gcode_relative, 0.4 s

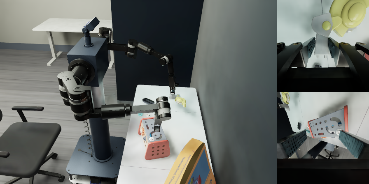R 481 -306 282, -6 49 -87, 3 -87 -49, 83. L 614 199 136, 17 -10 -98, -12 -99 8, 34. Camera 478 -1311 1198, -9 82 -56, 99 11 0

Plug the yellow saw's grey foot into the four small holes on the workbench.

T1 G91 G1 X0.0 Y0.0 Z0.0 A0.0 B0.0 C0.0 S84.0
T2 G91 G1 X26.9 Y-50.7 Z-11.1 A-8.4 B-11.3 C0.6 S21.5
